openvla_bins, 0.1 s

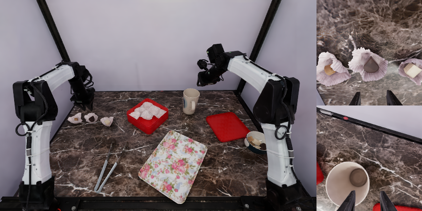R 237 -120 832, -20 27 94, 95 -20 26, 35. L -390 17 837, 1 75 66, 100 3 -6, 36. Camera 652, -1 -76 -65

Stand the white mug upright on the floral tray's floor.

128 130 129 126 128 127 96 128 128 128 128 128 128 96
